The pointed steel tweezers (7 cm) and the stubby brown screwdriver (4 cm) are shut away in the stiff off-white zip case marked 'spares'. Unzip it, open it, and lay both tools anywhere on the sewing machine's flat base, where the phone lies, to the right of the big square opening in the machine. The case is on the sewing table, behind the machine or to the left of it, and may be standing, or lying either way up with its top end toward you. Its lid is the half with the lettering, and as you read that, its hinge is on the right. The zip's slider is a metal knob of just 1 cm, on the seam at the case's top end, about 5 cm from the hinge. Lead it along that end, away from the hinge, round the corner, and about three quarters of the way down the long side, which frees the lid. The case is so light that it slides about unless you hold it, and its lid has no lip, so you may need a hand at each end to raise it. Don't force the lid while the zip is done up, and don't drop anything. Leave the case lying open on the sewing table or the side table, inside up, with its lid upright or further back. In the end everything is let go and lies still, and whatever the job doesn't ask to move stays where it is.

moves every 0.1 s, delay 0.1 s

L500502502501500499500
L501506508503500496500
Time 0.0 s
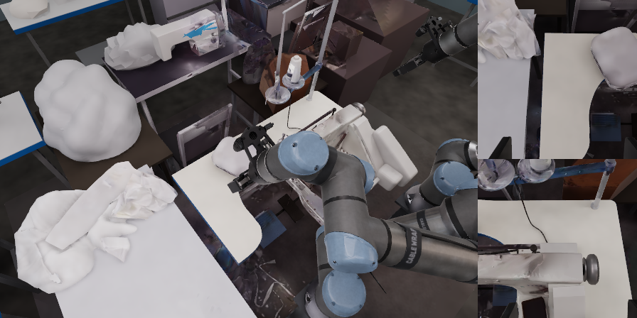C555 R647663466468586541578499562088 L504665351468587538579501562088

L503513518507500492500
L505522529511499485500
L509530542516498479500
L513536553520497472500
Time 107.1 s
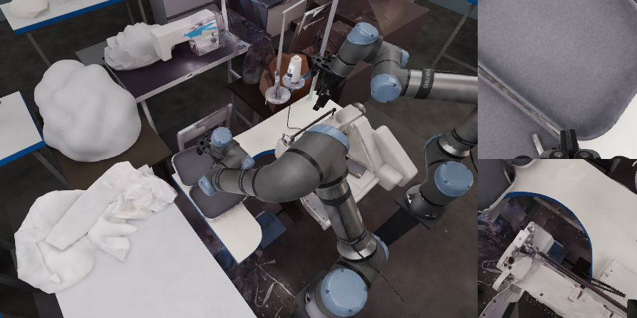C555 R574692452475597507529501596087 L476775436490597523525480595003

L545526488481470486498
L539521489483474490498
L532516490486479493498
L523511493489485495498
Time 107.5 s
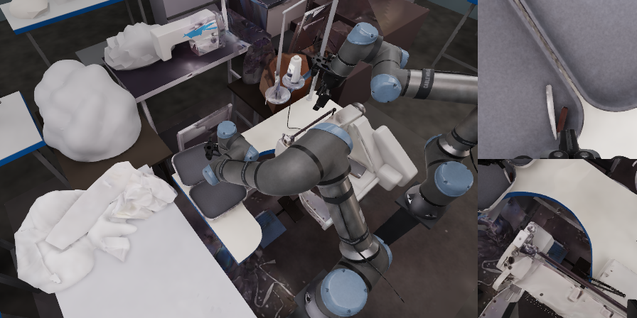C555 R574692452475597507529501596087 L486781434498600506499494600003

L514506495493490497498
L508503497496494498498
L504501499498497499498
hold
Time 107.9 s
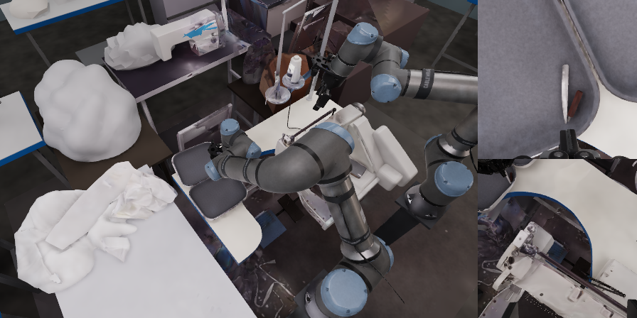C555 R574692452475597507529501596087 L490782433500600501491500600003

hold
hold
hold
hold
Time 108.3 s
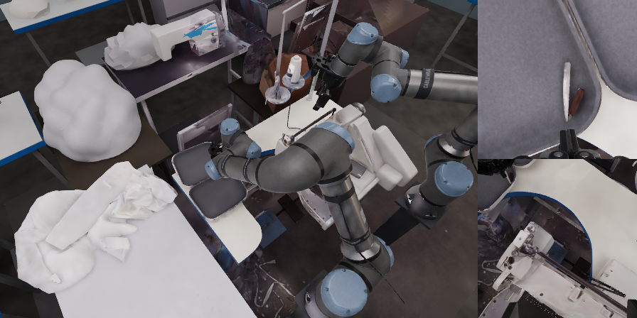C555 R574692452475597507529501596087 L490782433501600500490500599003

L494504499500501501514
L490507498500501501511
L485511498500501501511
L482512497500501500511
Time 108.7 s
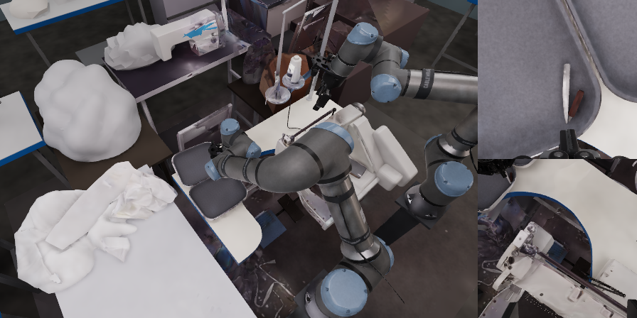C555 R574692452475597507529501596087 L489784432500600500491500600008

L481513497500501500505
L482513497
L483512497
L487509498
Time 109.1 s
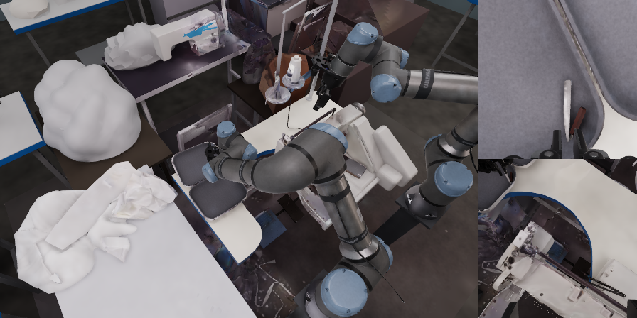C555 R574692452475597507529501596087 L485787432500600500491500600013

L489509498500500500505
L491509499500500500505
L492509499500501500505
L492509499500501500505
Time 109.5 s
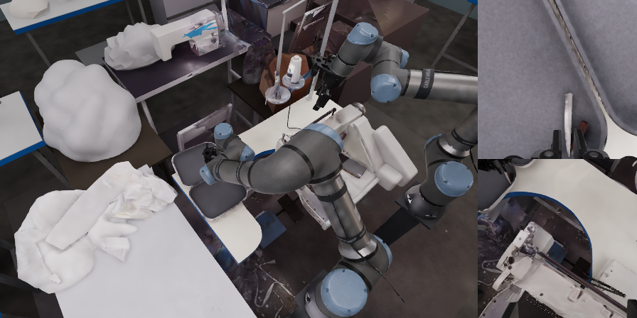C555 R574692452475597507529501596087 L482789431500600500491500600016

L493509499
L493508499
L494508499
L494507499
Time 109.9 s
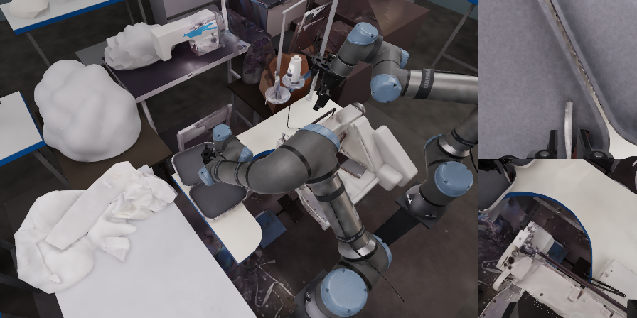C555 R574692452475597507529501596087 L481791431500600500492500600019

L495506499
L496506499
L497505499
L497505499
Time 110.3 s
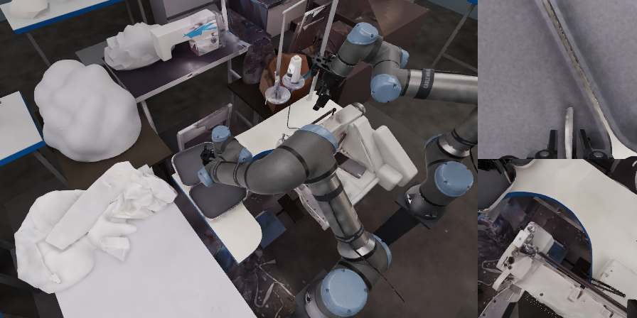C555 R574692452475597507529501596087 L480792431500600500492500600019

L498505499
L498505499
L498504499
L499504499
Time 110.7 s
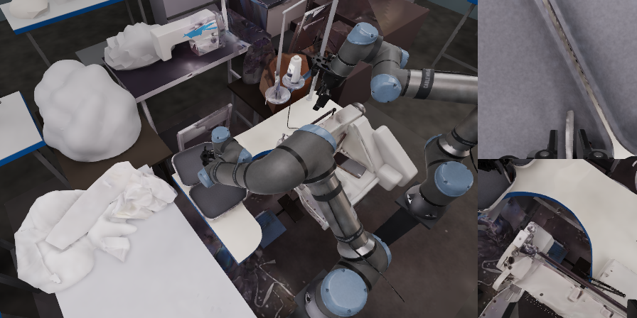C555 R574692452475597507529501596087 L480794431500600500492500600019

L499504499
L499504499
L499505499
L499505499
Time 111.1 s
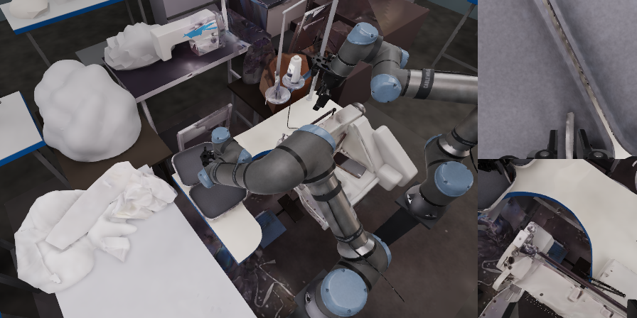C555 R574692452475597507529501596087 L480794431500600500492500600019

L499505499
L499505499
L499504499
L499503499
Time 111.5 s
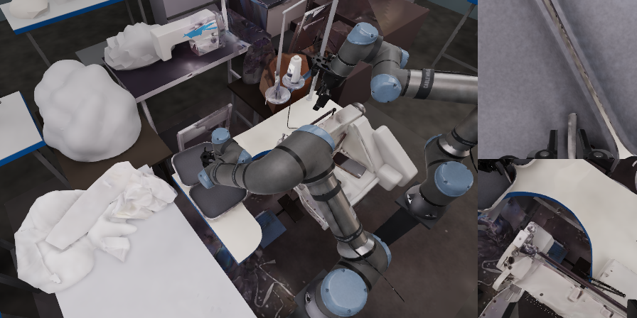C555 R574692452475597507529501596087 L480795431500600500492500600019

hold
hold
hold
hold
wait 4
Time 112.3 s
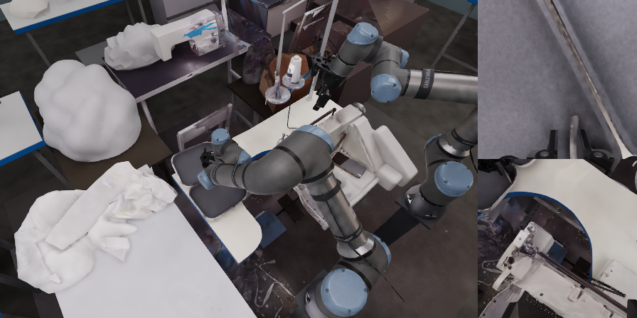C555 R574692452475597507529501596087 L479796431500600500492500600019

L501500502
L500500503
L500501504
L500501504
L500501504
L500501503
L500502503
L500502502
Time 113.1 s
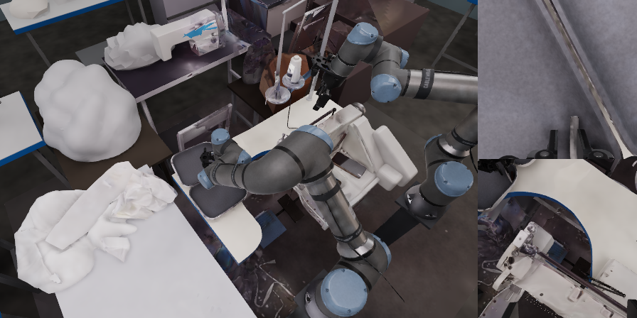C555 R574692452475597507529501596087 L479797431500600500492500600019

L500503502
L500503502
L500504502
L501504502
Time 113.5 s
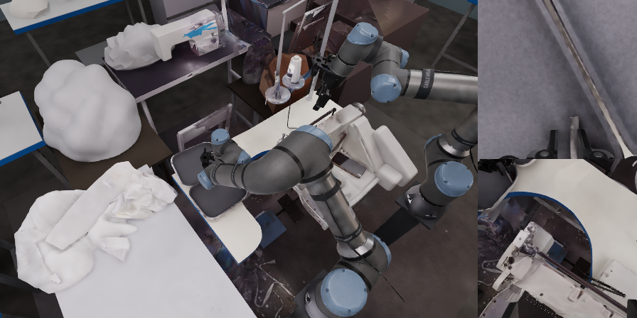C555 R574692452475597507529501596087 L479797432500600500492500600019

L501504501
L501503501500500500482
L501503501500500500482
L501502501500500500482
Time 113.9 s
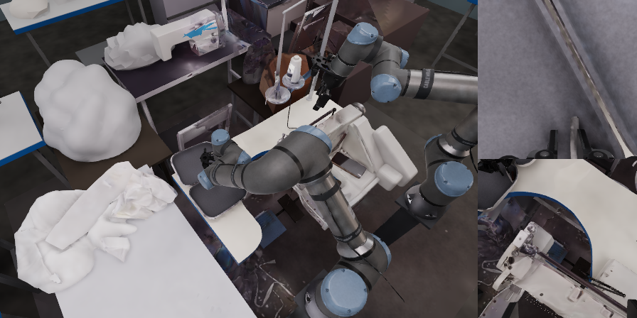C555 R574692452475597507529501596087 L479798432500600500492500600019

L501502501
L501501501500500500489
hold
hold
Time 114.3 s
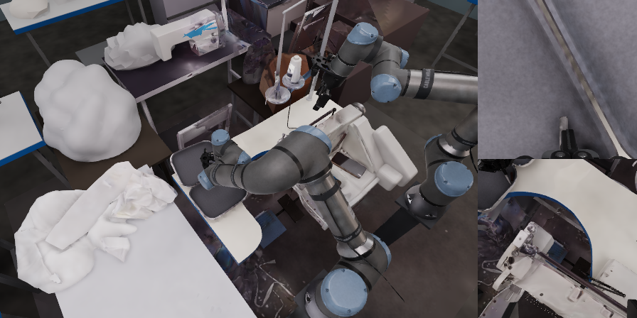C555 R574692452475597507529501596087 L479798432500600500492500600000

hold
hold
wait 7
L500495498500500500514
L501491497500500500507
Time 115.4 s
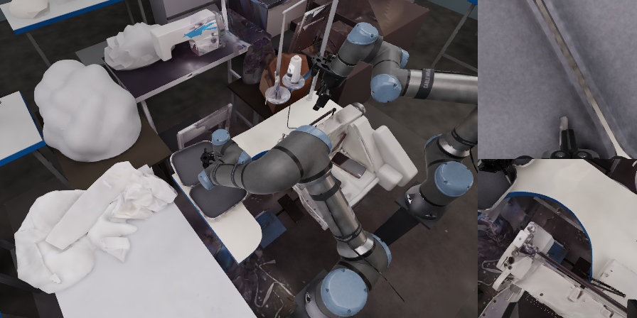C555 R574692452475597507529501596087 L479798432500600500492500600000

L502491496500500500537
L502491495500500500537
L501493495500500500531
L501495496500500500526
